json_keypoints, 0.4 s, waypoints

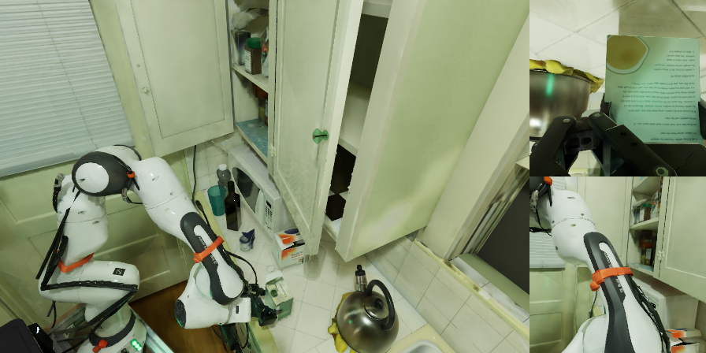R 368 -357 89, 77 -34 -53, 41 91 1, 73. Camera -77 -654 1006, 64 49 -59, 61 -79 1
{"arm": {"points": [275.0, -316.7, 153.3, 349.1, -399.8, 88.7, 386.8, -314.7, 89.6]}}

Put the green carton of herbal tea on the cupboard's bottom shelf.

{"arm": {"points": [336.7, -218.3, 222.9, 429.1, -268.0, 158.9, 442.5, -216.2, 160.4]}}
